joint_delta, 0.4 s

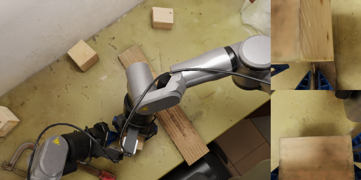R joints -81 -25 76 -79 82 -69 24, 289 96 85, -29 30 -91, 72 69 0, 81. L joints -59 62 -80 -81 -50 -54 48, 324 148 28, -20 -62 -76, -64 67 -38, 9. Camera 280 92 900, 16 -11 -98, -56 -83 0

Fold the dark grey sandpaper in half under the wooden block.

R503521513497515516516459 L500499500501500500502513
